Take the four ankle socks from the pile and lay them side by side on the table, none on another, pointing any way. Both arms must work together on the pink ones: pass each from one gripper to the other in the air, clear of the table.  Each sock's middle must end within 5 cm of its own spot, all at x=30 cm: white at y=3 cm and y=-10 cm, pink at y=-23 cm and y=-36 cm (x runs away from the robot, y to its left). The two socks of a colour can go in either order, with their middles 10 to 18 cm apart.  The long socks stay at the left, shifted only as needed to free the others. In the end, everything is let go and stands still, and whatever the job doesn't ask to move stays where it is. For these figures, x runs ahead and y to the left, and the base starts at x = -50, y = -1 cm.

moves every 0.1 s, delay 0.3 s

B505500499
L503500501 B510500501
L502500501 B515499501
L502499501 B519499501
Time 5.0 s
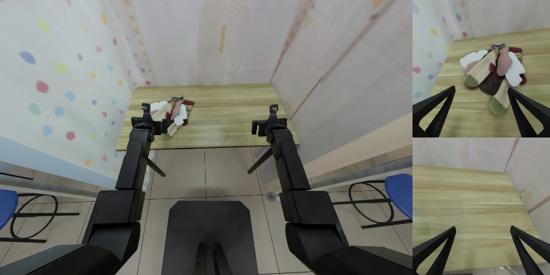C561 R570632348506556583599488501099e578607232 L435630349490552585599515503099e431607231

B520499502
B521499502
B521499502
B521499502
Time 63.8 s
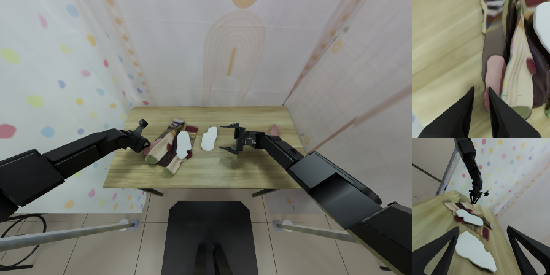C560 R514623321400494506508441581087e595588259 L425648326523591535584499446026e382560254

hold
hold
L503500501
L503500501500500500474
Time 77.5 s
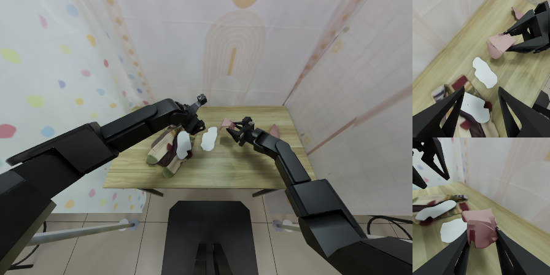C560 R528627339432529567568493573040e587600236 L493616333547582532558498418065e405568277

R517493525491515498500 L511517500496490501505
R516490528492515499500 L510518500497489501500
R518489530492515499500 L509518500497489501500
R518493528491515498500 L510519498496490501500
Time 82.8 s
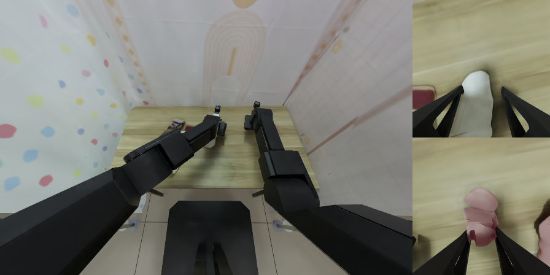C560 R560648348505596527599499484040e566599256 L511653350511592538597499475075e454584282

R491508467 L491505502499499502490
R492507476e503505479 L491505501499499502490
R493503488500499501523e504502490 L492504501499499501490
R493502492500498502523 L492504500499499501490e497496505
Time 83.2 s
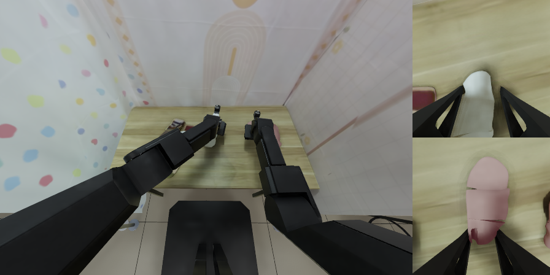C560 R559652335505597523599499484039e566603246 L511653350511592538597499475069e454584283

R498504492499500501515 L492504500499499501490e497496505
R497504492 L492505500499501503490
R496505492 L491504501499500502490
R496505492 L491504501499500502490
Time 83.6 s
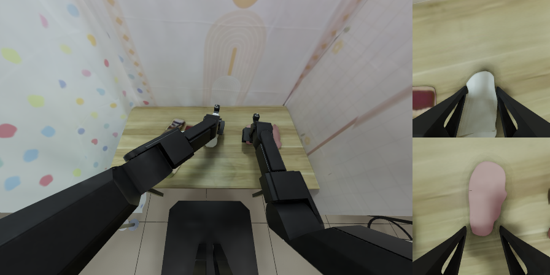C560 R558652332505597524599499484060e567604243 L512653350512592538597498476055e454583283

R496504493 L490505501499500502490
R497502496 L490506500499500502490
R497500499 L489506499499499502490
L489506500499499503490
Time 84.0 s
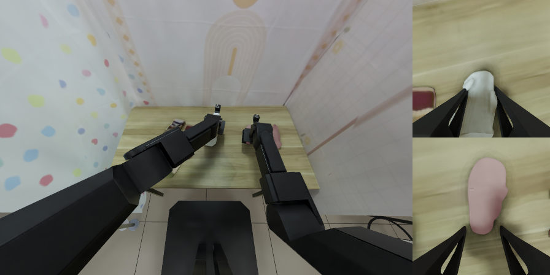C560 R558653331505597523599499484061e567604242 L512652351512592538597498475047e454583284

L488507500499499503490
L487507500499499503490
L486507500499499503490
L485508500499498503490
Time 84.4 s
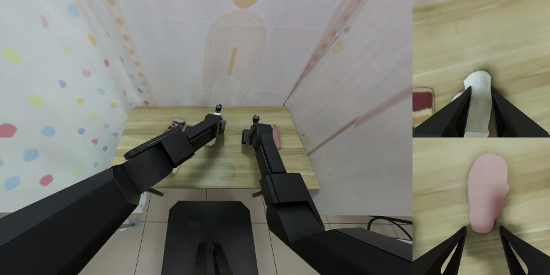C560 R557653330505597523599499485061e567604242 L513652350513592538597497474035e454582284

L485507500499498503490
L486507500499499503490
L486508500499499503490
L485508500499499503492
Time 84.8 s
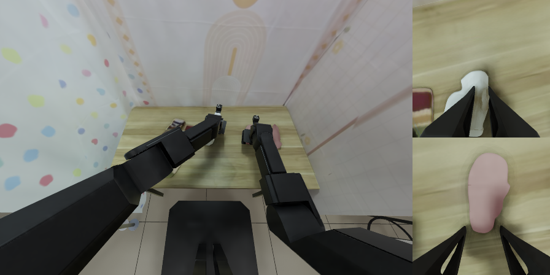C560 R557653330504597523599499484061e567604242 L514652350513592538597497474022e455582284

L485508500499499503494
L485508500499499503495
L485507500499499503495
L486507500499499503495
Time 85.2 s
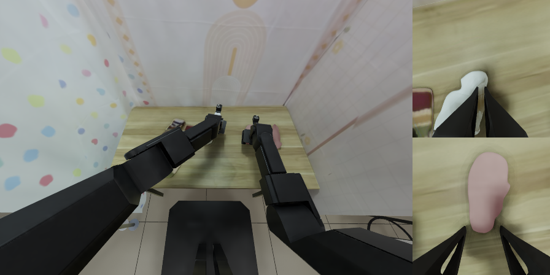C560 R557653330504597523599499485061e567604242 L514652350513592538597497474010e455582284

L485507500499499503495
L486507500499499503505
L485507501499498503500
R500488500 L483505502499498503500
R500477500 L480504503499499503500
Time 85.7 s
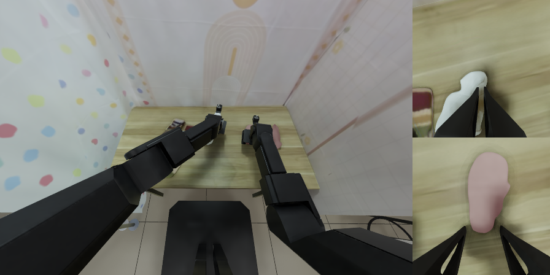C560 R557653330504597523599499485061e567604242 L514652350513592538597497474008e455582284

R503468502504499500500 L477504504
R507467502505500499500 L474503506
R520471495509500497500 L473505507499498502500
R529473492514500497500 L473506508499498502500
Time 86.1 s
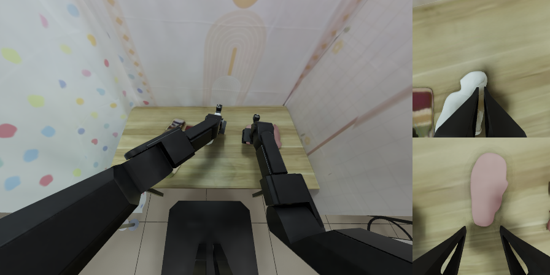C560 R556648329503598521599500485061e568604241 L514652350513592538596498474009e454582284

R527482490510501497500 L473506508500497503500
R527482490510501497500 L474506507500496504540
R527476494514500498500 L475506507500496504540
R526480491511501498500 L476506506499497503540
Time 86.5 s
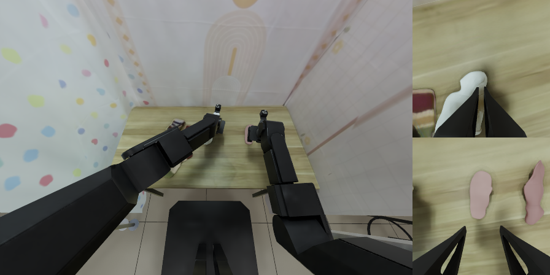C560 R561639327504595532599500486061e571605234 L512652351514592537596496472009e453582284

R530481489510502497500e522496476 L476506506499497503524
R528476492513501497500e522495475 L476506506499497504512
R528479492510501496500 L475506506499497504500
R516490495505501498500 L476494506500497503500
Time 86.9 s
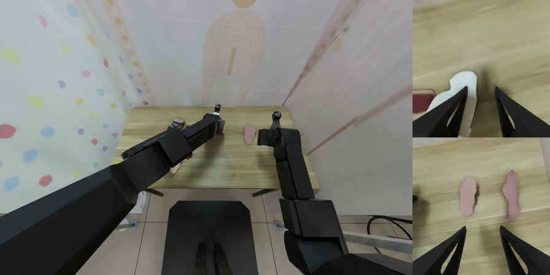C560 R569632323506589546599501486061e577604224 L512652351514592537596497472055e453582284

R505495502 L476482506500497503500
R503497502 L478471505501498502500
R503498501 L488463505503499500500
R503498501 L489463498505497499508
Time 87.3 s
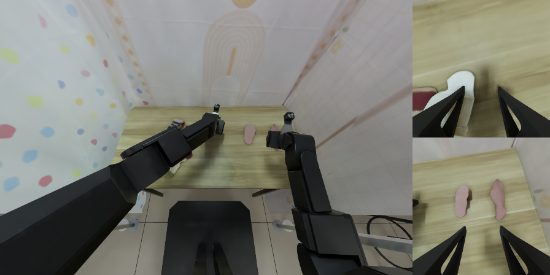C560 R576627320509583555599500485061e582603218 L509652350511593535597498475062e451582284

R503499501 L480467492506494499508
R502499501 L475474489505494499505
L472483484504494500507
L473482484504493499507
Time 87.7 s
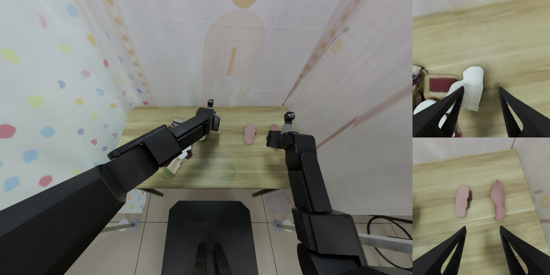C560 R576626321509583555599499485061e582603218 L502642349507593536598500482067e443582283

L475482486504494499500
L471487485504493499500
L470489485504492499500
L471492484503493499500
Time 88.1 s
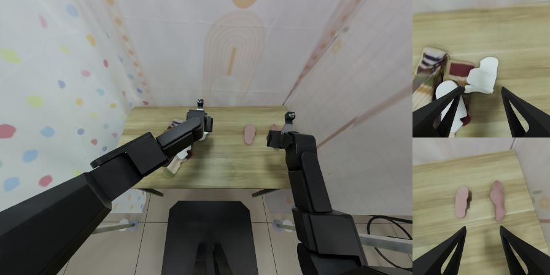C560 R576626321509583555599499485061e582603218 L491636343502592539600501493075e433584278

L482493491503496500500
L485493495503497500500
L486494495503497499500
L481496493502496500500
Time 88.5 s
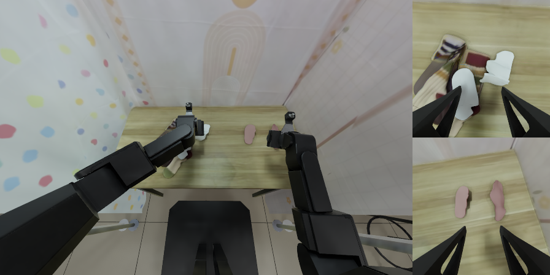C560 R576626321509583555599499485061e582603218 L481635336498591541600500504075e425586272

L482497494502497501500
L487494498503498500500
L489494498503498500500
L489495498502498500500
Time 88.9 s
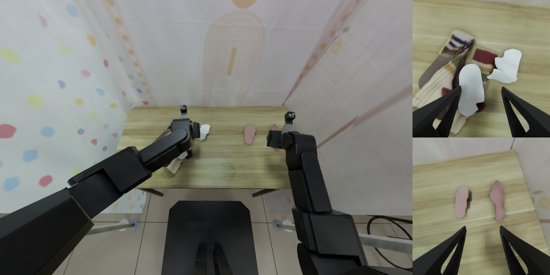C560 R576626321509583555599499485061e582603218 L476635333497591541600500509076e422587269

L489495498
L488495499502498500500
L489495499502498500500
L492495500
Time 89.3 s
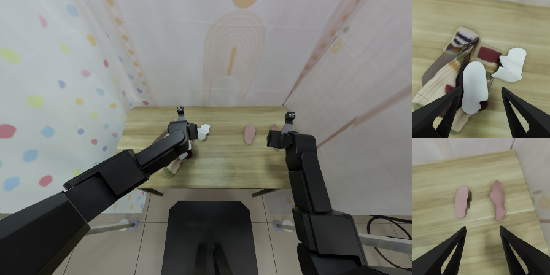C560 R576626321509583555599499485061e582603218 L474635332496591542599500511076e420587266

L495494502
L495494503
L495494503
L495494503
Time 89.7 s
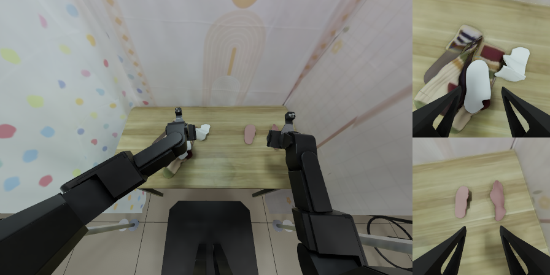C560 R576626321509583555599499485061e582603218 L472636330495591542599499513076e419587265

L495496502
L497497502
L499498501
hold
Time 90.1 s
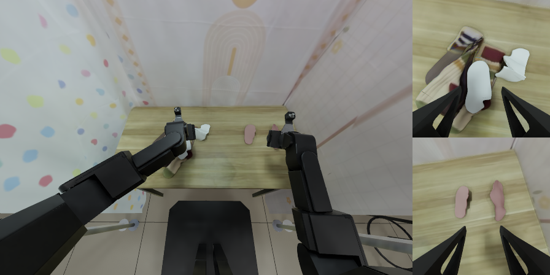C560 R576626321509583555599499485061e582603218 L471635331495590543599499513076e418587265

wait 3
L497512506499499500500
L495525512497498500500
L493536511493496500500
L497538510492496500500
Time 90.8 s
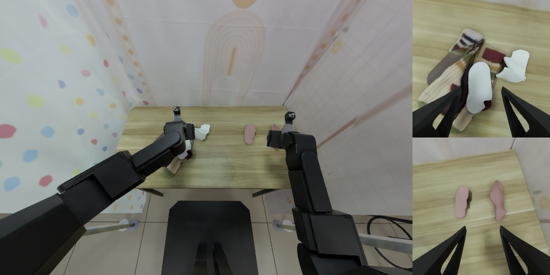C560 R576626321509583555599499485061e582603218 L471634332495589544599499512076e418587265

L504532507493498499500
L504527506494498499500
L504520504497498499500
L505514503
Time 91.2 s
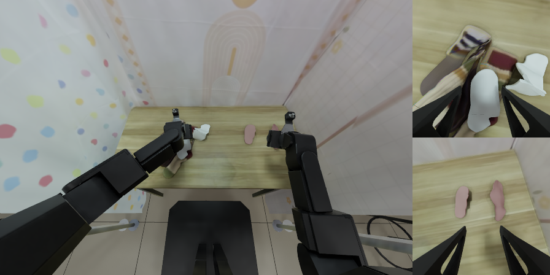C560 R576626321509583555599499485061e582603218 L467645336494592539599500515076e420588265

L507509500
L507507499
L507505500498500499495
L507505500498500499495
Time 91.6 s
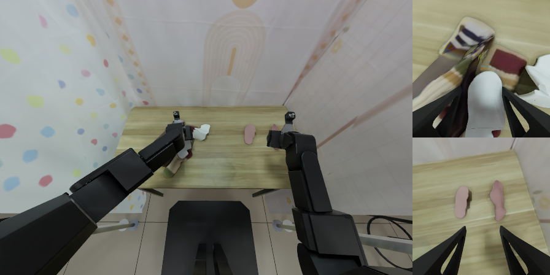C560 R576626321509583555599499485061e582603218 L466650338493592538599501516076e423589265

L506505499498500499490
L505506499497499499490
L503505499498499500490
L501504498498500500490
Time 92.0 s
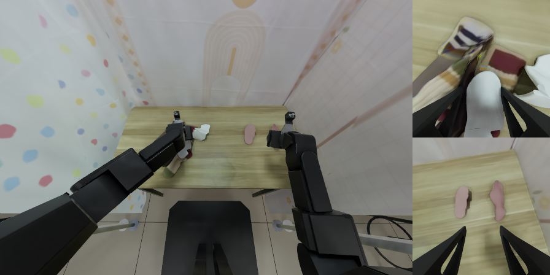C560 R576626321509583555599499485061e582603218 L467650338494592538599500516069e423589265

L500504499499500500490
L500504499499500500490
L500503498499500500490
L501504498498500500490
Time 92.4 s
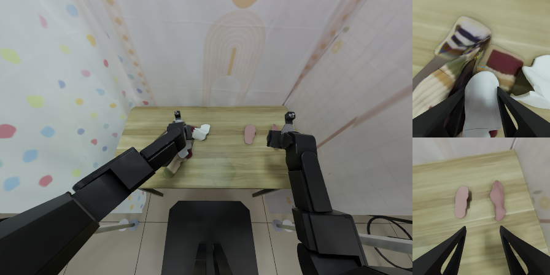C560 R576626321509583555599499485061e582603218 L468650338494593537599500516054e424589266

L501504498498500500490
L501504498498500500490
L501504498499500500490
L501504497499500500495
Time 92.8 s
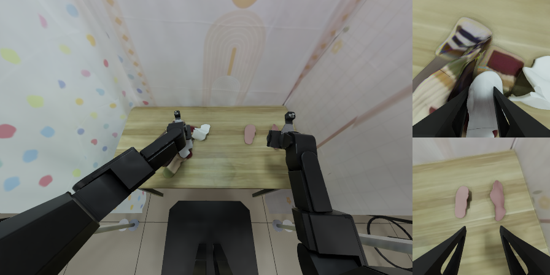C560 R576626321509583555599499485061e582603218 L467650338494592538599500517043e424589266

L501504497499500500495
L501504497498500500495
L501504497498500500505
L502504498
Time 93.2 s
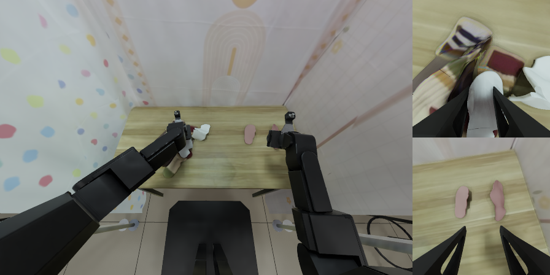C560 R576626321509583555599499485061e582603218 L467650338494593537599500517042e424589266

L502504498
L502504498
L501504498
L502501497499501500500
L502497496
L502486493501502500500
L503476492504503501500
L503462489507505501500
L502456484507506500500
L506450480508507500500
